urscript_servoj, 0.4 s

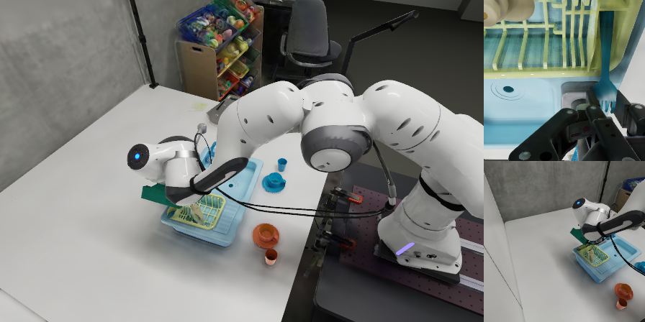R joints 18 61 -8 -70 -27 122 117, 731 61 133, 4 -50 -87, 100 9 0, 22. Camera 295 543 907, 27 -62 -74, -92 -40 0
servoj([0.3212, 1.0645, -0.1326, -1.2198, -0.4681, 2.1333, 2.0378])
rq_move(191)

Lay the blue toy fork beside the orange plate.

servoj([0.3322, 0.9343, -0.1301, -1.3054, -0.4634, 2.0787, 2.0190])
rq_move(255)
